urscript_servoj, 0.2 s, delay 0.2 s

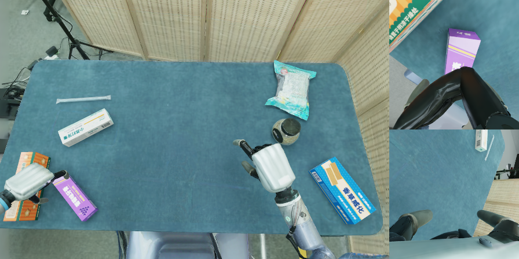R joints 37 -76 -5 -106 -84 95 -24, 385 -155 259, 40 58 -71, 59 43 68, 61, tips -8 90 121, -24 143 137, -25 77 86, -40 78 73, -56 70 69. L joints -31 -62 22 -64 105 70 -27, 303 415 91, -19 -25 -95, 82 -58 -1, 77, tips 10 77 129, 26 143 142, 32 71 98, 44 75 81, 57 70 67. Camera 233 -34 850, 35 0 -94, 2 -100 0
servoj([0.6520, -1.3309, -0.0794, -1.8510, -1.4630, 1.6560, -0.4125]) # right
rq_move(105) # right
set_thumb([-0.008, 0.090, 0.121]) # right
set_index([-0.024, 0.143, 0.137]) # right
set_middle([-0.025, 0.077, 0.086]) # right
set_ring([-0.040, 0.078, 0.073]) # right
set_little([-0.056, 0.070, 0.069]) # right
servoj([-0.5411, -1.0761, 0.3781, -1.1225, 1.8284, 1.2291, -0.4688]) # left
rq_move(61) # left
set_thumb([0.010, 0.077, 0.129]) # left
set_index([0.026, 0.143, 0.142]) # left
set_middle([0.032, 0.071, 0.098]) # left
set_ring([0.044, 0.075, 0.081]) # left
set_little([0.057, 0.070, 0.067]) # left

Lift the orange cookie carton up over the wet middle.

rq_move(89) # right
set_thumb([-0.007, 0.090, 0.121]) # right
servoj([-0.4929, -0.8618, 0.2571, -1.6778, 1.3305, 1.0038, -0.1105]) # left
rq_move(44) # left
set_thumb([0.010, 0.077, 0.128]) # left
set_index([0.026, 0.143, 0.143]) # left
